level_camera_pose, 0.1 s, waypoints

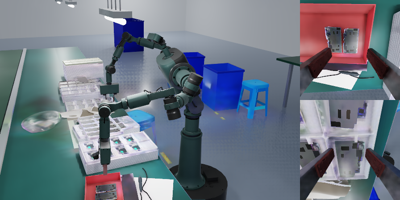R -335 834 2271, 0 100 1, 95 0 30, 55. L -208 753 1144, -4 100 -2, -19 1 98, 61. Base. Head 11 62. Camera 871, 0 34 94, 100 0 0
R416709818500600501595500530055 L448688536496600498481501598061 B500500500 E500500

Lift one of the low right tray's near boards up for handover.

R416709818500600501595500530054 L448688536496600498482501598061
